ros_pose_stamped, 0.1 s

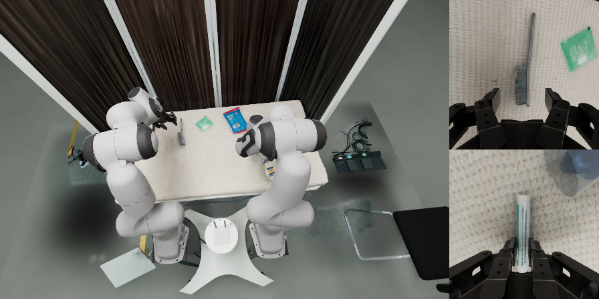R 437 -212 22, 0 0 -100, -96 27 0, 15. L 575 261 138, 6 -29 -96, 20 -94 29, 58. Camera -180 -47 1235, 47 0 -89, -5 -100 -2
right_pose: {position: {x: 0.4372, y: -0.2120, z: 0.0224}, orientation: {x: 0.602, y: -0.798, z: 0.000, w: 0.001}}
right_gripper: {position: 0.0150}
left_pose: {position: {x: 0.5746, y: 0.2609, z: 0.1378}, orientation: {x: 0.984, y: 0.102, z: 0.016, w: 0.147}}
left_gripper: {position: 0.0576}

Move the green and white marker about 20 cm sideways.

right_pose: {position: {x: 0.4373, y: -0.2121, z: 0.0222}, orientation: {x: 0.603, y: -0.798, z: 0.001, w: 0.001}}
right_gripper: {position: 0.0029}
left_pose: {position: {x: 0.5748, y: 0.2606, z: 0.1347}, orientation: {x: 0.984, y: 0.102, z: 0.016, w: 0.148}}
left_gripper: {position: 0.0580}
